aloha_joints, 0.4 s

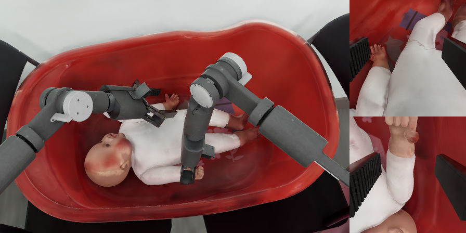R joints -40 103 46 -44 34 92 142, 467 8 123, -11 10 -99, -97 20 13, 55. L joints -129 -87 146 -57 -67 43 39, 648 29 140, 23 -70 -68, -91 -40 11, 71. Camera 175 76 1104, 41 -6 -91, -15 -99 0
[-2.255, -1.515, 2.545, -0.988, -1.166, 0.746, 0.683, 0.95, -0.701, 1.793, 0.805, -0.776, 0.589, 1.600, 2.470, 0.73]

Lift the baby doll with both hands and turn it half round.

[-2.222, -1.462, 2.508, -1.116, -1.114, 0.806, 0.621, 0.96, -0.671, 1.753, 0.761, -0.857, 0.659, 1.646, 2.521, 0.75]
